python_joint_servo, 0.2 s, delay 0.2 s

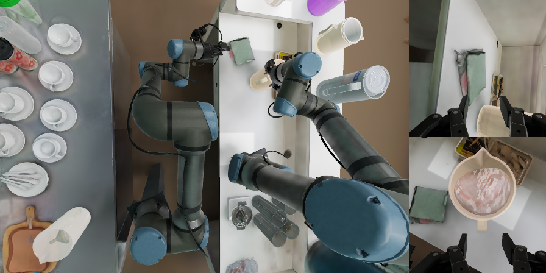R joints 54 -87 136 -149 -99 45, 397 -444 218, 4 -26 -97, -99 -15 0, 55. L joints -110 -165 -69 -9 28 -32, 616 -351 56, -8 -91 -41, -2 -41 91, 50. Camera 353 87 972, -13 -20 -97, -33 -92 23
right.servo_j([0.945, -1.524, 2.374, -2.603, -1.726, 0.778])
right.gripper.move(0.055)
left.servo_j([-1.925, -2.878, -1.197, -0.161, 0.494, -0.552])
left.gripper.move(0.050)

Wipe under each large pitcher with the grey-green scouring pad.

left.servo_j([-1.924, -2.873, -1.200, -0.160, 0.495, -0.551])
